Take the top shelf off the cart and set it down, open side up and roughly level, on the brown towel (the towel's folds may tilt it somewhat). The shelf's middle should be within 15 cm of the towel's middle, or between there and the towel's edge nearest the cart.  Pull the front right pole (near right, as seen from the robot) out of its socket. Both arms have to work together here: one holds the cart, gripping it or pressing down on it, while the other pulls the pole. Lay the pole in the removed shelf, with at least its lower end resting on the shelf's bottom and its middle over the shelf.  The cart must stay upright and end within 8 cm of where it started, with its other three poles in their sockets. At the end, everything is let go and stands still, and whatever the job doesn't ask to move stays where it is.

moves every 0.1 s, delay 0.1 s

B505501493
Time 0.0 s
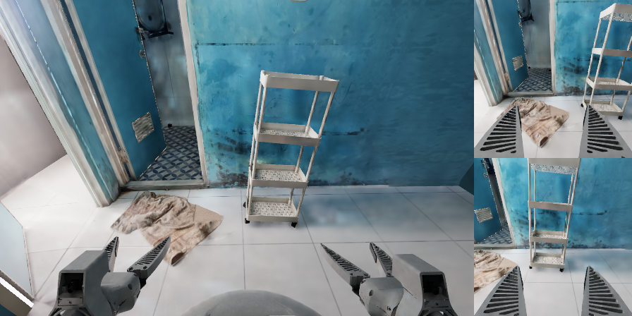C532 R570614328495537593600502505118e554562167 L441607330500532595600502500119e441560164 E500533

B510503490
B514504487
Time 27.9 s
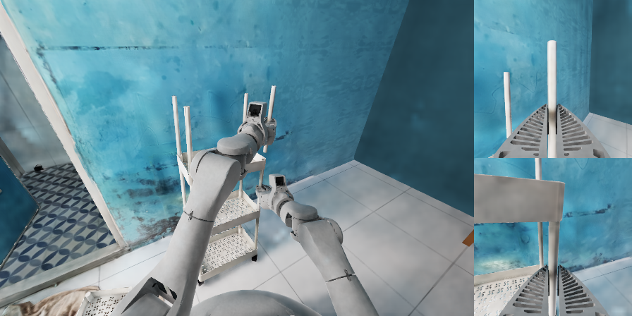C531 R523634412475539588597506525016e549607252 L531560417540508591591503459014e453594283 E500533

L498502501
L498502501
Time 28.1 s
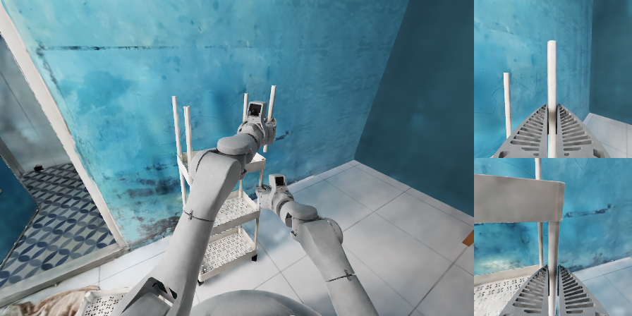C531 R523634412475539588597506525016e549607252 L530560417540509591591503460014e453594283 E500533

L498501500
hold
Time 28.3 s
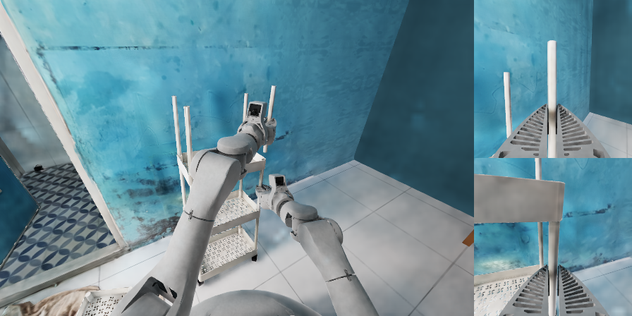C531 R522634412475539588597506525016e549607252 L530560417540509591591504460014e453594283 E500533

hold
hold
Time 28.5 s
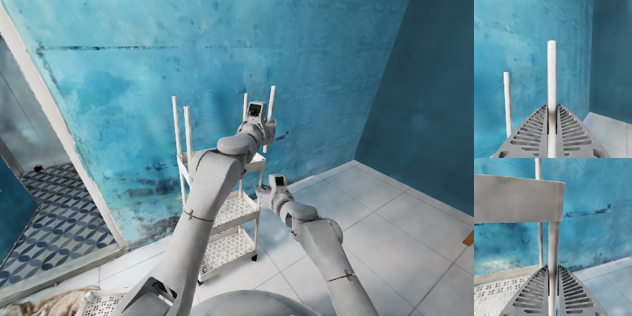C531 R522634412475539588597506525016e549607252 L530560417540509591591504460014e453594283 E500533

R500500500500500500540 L494498488
R500500500500500500540 L490495476
R500500500500500500538 L482497461499501499490
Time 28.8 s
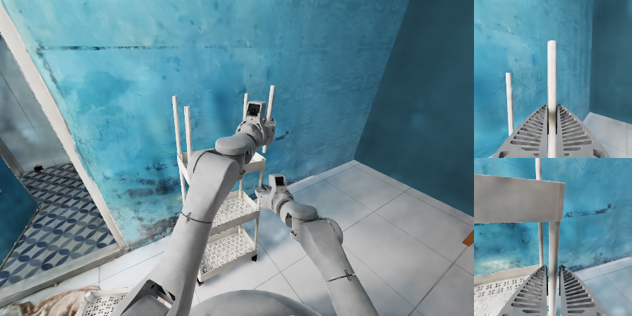C531 R522634412474539588597506525035e549607252 L529559414540509591592503460014e452595281 E500533

R500500500500500500513 L477500452
R500500500500500500505 L469508447499500501490
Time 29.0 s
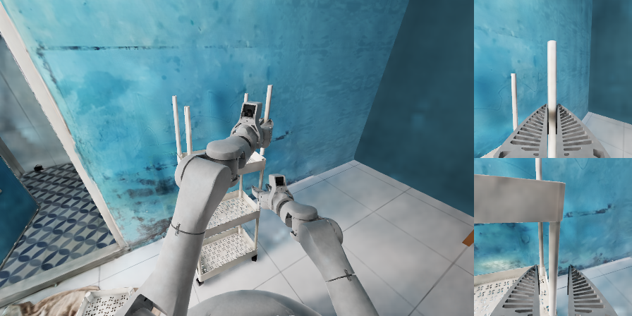C531 R522634412474539588597506525058e549607252 L523557404540509591591503459014e449599275 E500533

L465517445498499503490
R503495488 L460527448497499505490
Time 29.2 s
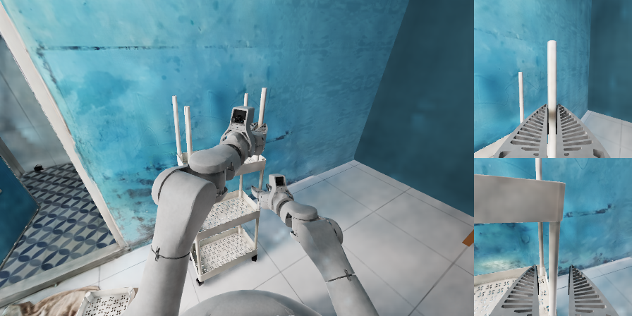C531 R522634412474539588597506525058e549607251 L516560393539510591592504460014e444603267 E500533

R506490476 L458533452496498506490
R509490468 L458540457495497507490
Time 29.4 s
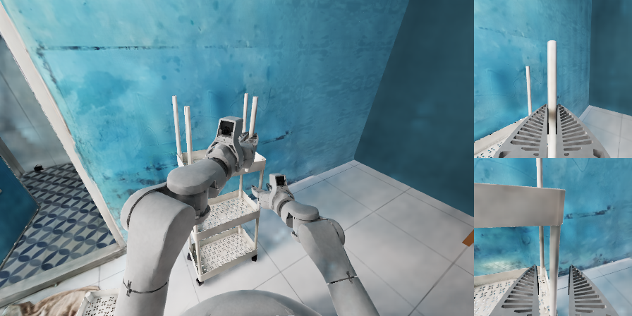C531 R523631408474538589596506526058e550607248 L508565383537513592592506462014e439605258 E500533

R510491465 L458544460495497508490
R512491465 L457547465494496510490
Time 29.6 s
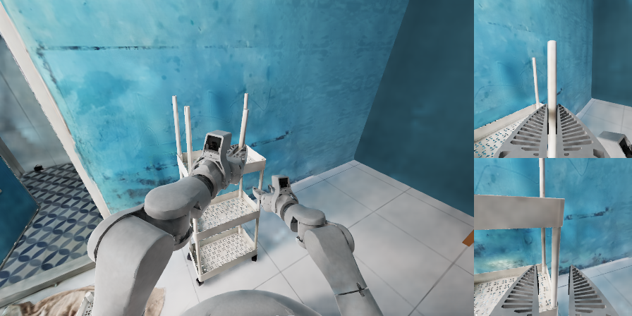C531 R524629403474538589596506526058e550608244 L501571378535517592592509463014e434606250 E500533

R512491465 L457548467494496510490
R510493472 L457550470494496510490e465487444
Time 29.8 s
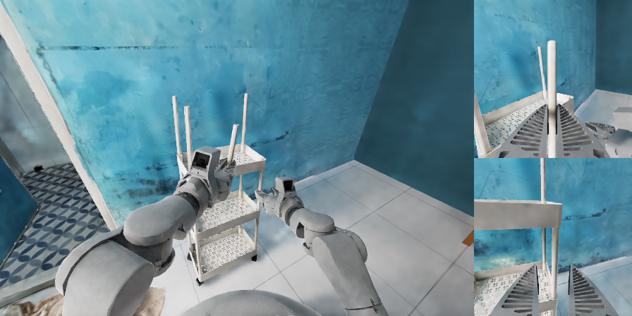C531 R525626397474538589596506526058e551608238 L492580371531523592593514466014e427606240 E500533

R508496478 L458551471494496510490
R506499488 L459551472493496510490
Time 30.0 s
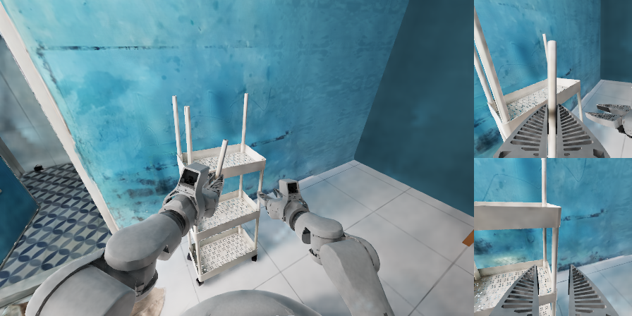C531 R527624391474538589596506526058e552608233 L481592364525529592593520469014e419602227 E500533

R504502496 L458552474492496510490
R504502499 L458552476492495510490
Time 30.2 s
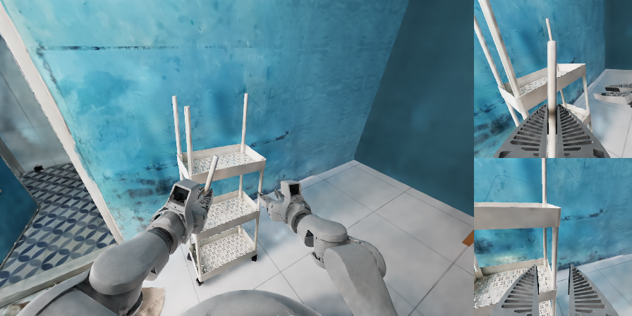C531 R527624390474539588596506526058e553608232 L472601360519536591592525471014e415598218 E500533

R504502499 L459554476492495510490
R504502500 L458554478491495510490
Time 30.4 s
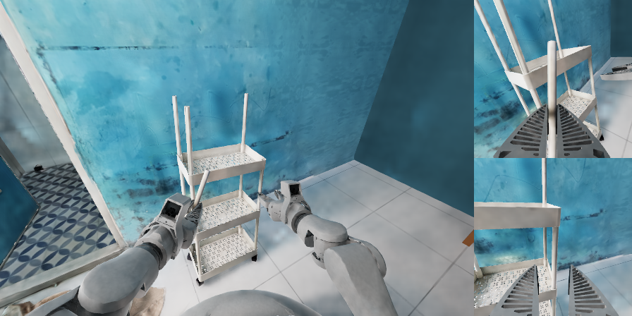C531 R527624390474539588596506526059e553608232 L464612355513542590592530473014e412594211 E500533

R503502500 L456554478490495510490
R502501500 L455552480490494510490
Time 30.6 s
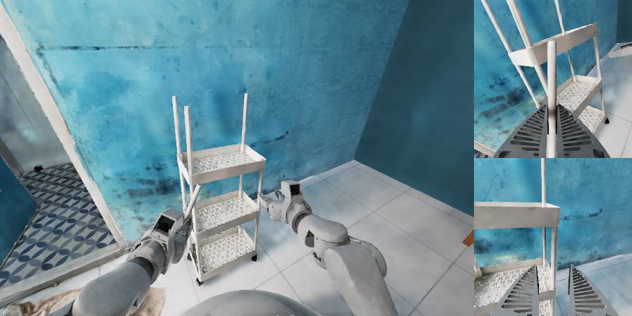C531 R528624390474539588596506526059e553608232 L455622351507548587590534474014e410591207 E500533

L456552481490494510490
L455552481490494509490
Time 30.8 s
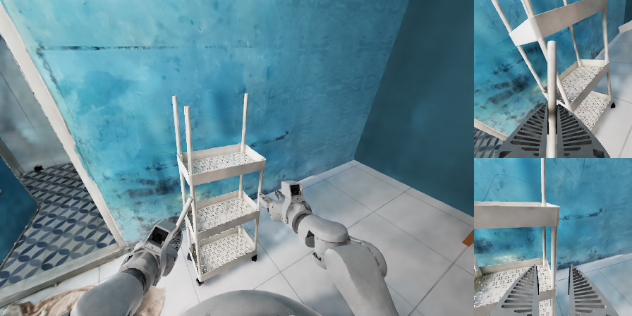C531 R528625390474539588597506526059e553608232 L446633348500554584589538475014e409589204 E500533

L454552481490494509490
L454552481489494508490
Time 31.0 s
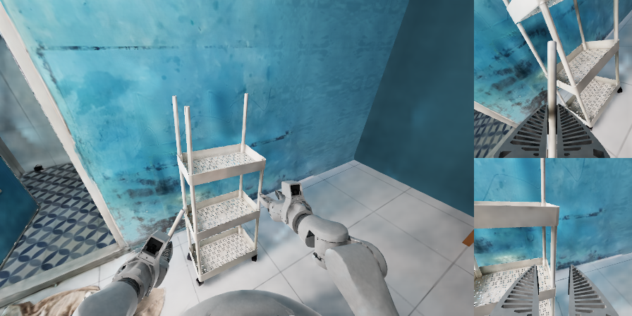C531 R528625390474539588597506526059e553608232 L437643344493560580588542476014e408588203 E500533

L453551482488494508490
L453550483488494507490
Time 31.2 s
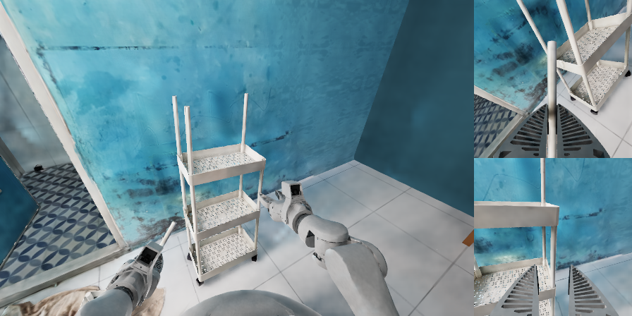C531 R528625390474539588597506525059e553608232 L430651341488564575587544477014e407587203 E500533

L453549484488493506490
L454549483487493505490
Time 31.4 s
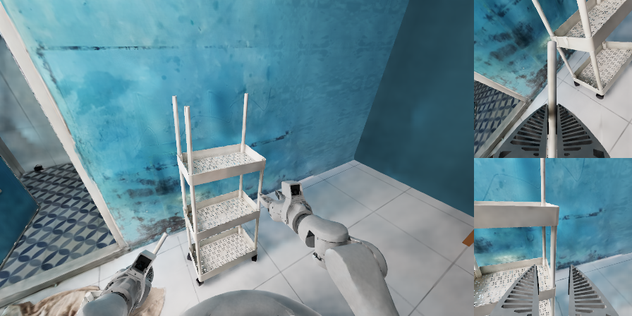C531 R528625390474539588597506525059e553608232 L418664336480571567586546477014e406588206 E500533

L454548483487493504490
L453547484487492503490
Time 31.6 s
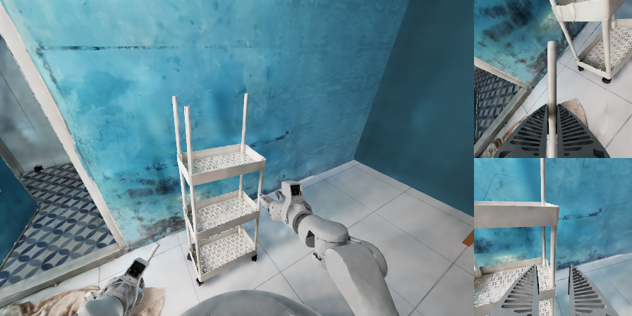C531 R528625390474539588597506525059e553608232 L409674333474577559585547477014e406589209 E500533

L453547483487492502490
L452545483487492501490
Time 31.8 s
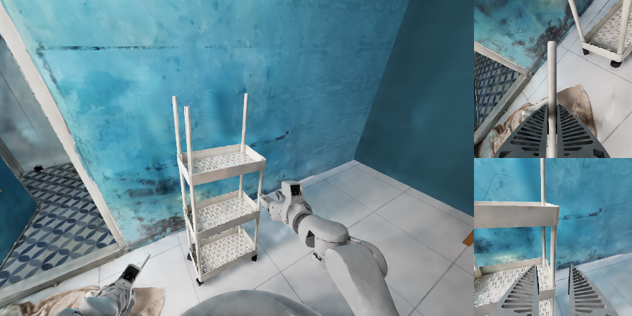C531 R528625390474539588597506525059e553608232 L401681330471580552586546477014e405590212 E500533

L451544482487491500490
L450543482488490499490
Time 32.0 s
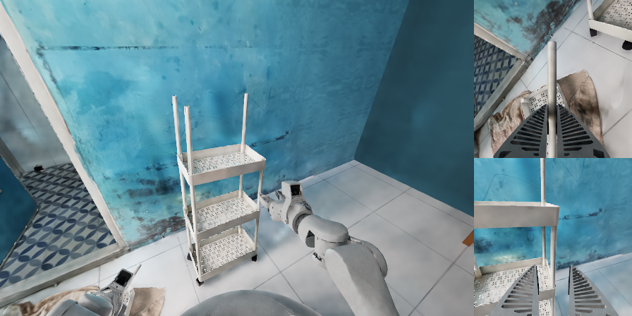C531 R528625390474539588597506525059e553608232 L392691325468585542587544478014e404591217 E500533

L450542481488489498490
L455538482489489497490
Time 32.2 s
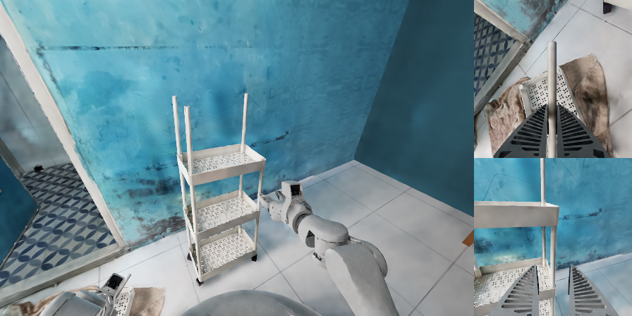C531 R528625390474539588597506525059e553608232 L382700321466589532589541481014e403591222 E500533

L459534484491490497490
L471528490495492498490
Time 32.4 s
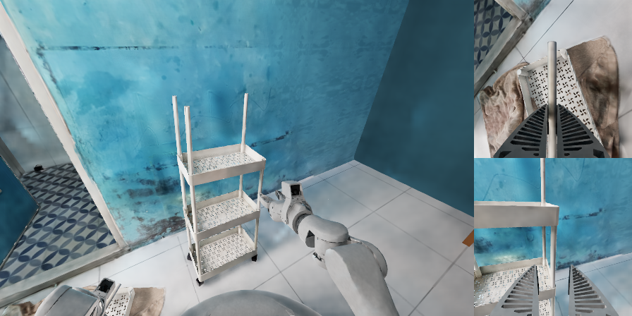C531 R528625390474539588597506525059e553608232 L373708316466591522591538485014e402591228 E500533

L482524494497495499490
L495515498
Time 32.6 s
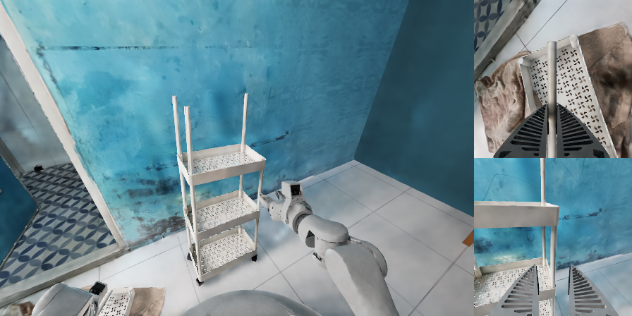C531 R528625390474539588597506525059e553608232 L367713314466592517592537488014e401591232 E500533

L500505501
L503501502
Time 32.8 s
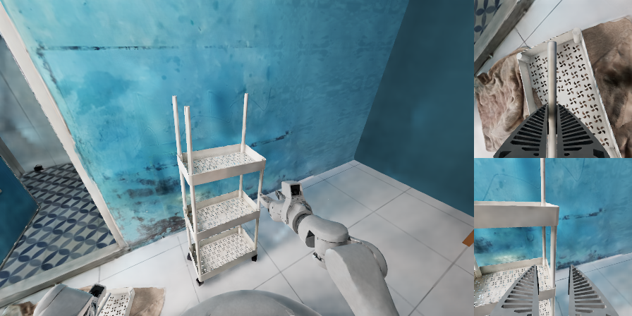C531 R528625390474539588597506525059e553608232 L366715313466593516593536489014e401591234 E500533

L503501501
L503501501
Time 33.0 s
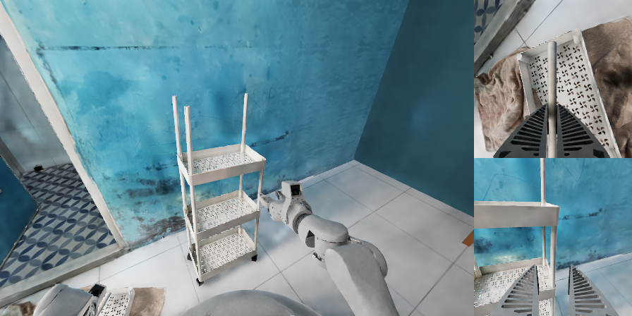C531 R528625390474539588597506525059e553608232 L366715313466593516593536489014e401591234 E500533

L502501501
hold
